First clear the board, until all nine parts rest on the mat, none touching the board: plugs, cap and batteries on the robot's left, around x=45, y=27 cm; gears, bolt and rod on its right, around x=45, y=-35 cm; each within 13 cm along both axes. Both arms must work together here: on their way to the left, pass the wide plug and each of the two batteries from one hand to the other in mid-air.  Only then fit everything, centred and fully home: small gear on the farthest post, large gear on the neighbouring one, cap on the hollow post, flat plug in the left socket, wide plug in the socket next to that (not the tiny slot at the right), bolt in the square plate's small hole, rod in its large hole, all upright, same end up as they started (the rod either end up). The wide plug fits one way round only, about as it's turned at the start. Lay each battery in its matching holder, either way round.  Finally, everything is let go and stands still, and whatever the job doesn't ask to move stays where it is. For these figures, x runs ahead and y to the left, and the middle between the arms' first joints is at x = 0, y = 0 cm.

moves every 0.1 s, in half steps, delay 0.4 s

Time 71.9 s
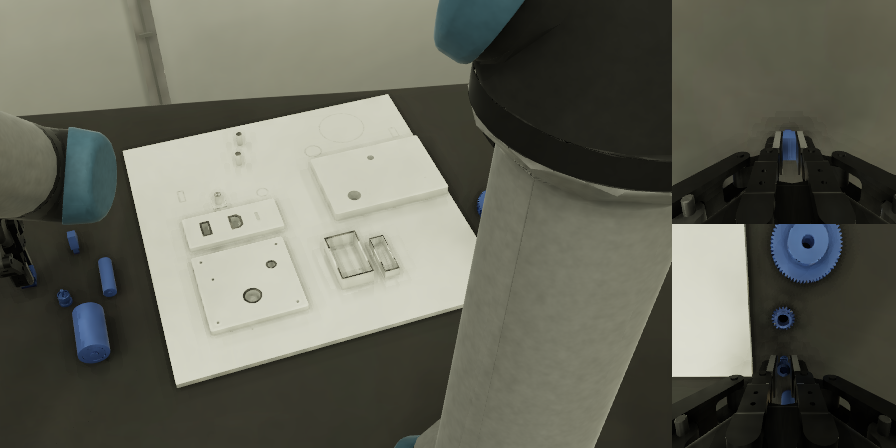C547 R553673396500600500595500533012 L409674392500600500473500596011

L520442510500514500490
L540426516500528500490
L577438532502556500490
L600460539502574500490
L619484547500588500490
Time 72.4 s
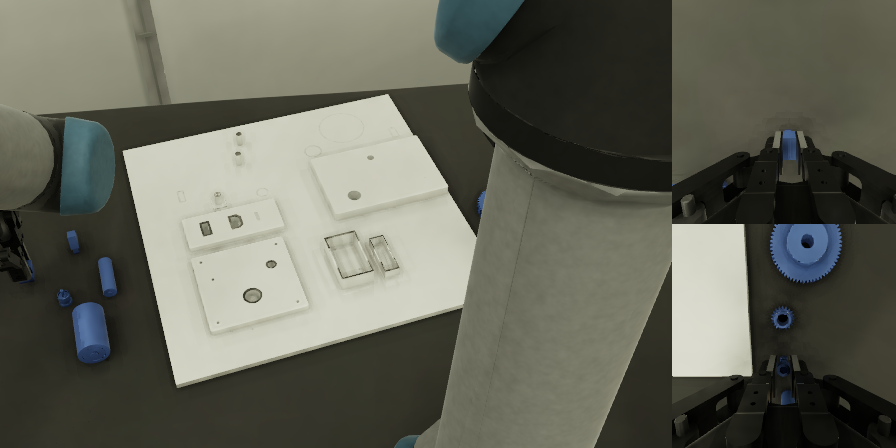C547 R553673396500600500595500533012 L409669392500600499475501597011

L617490547500586500490
L617498547500586500490
L617498545500586500490
L619500545500588500490
L617502545500586500490
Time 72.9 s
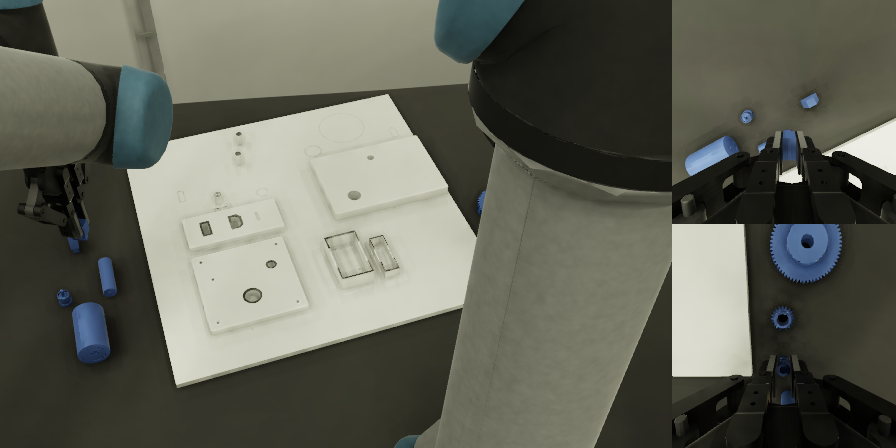C547 R553673396500600500595500533012 L431660401500600500530500595011

L612514541500582500490
L606524540498576500490
L572536527498552500490
L544542515500530500490
L516536503500510500490
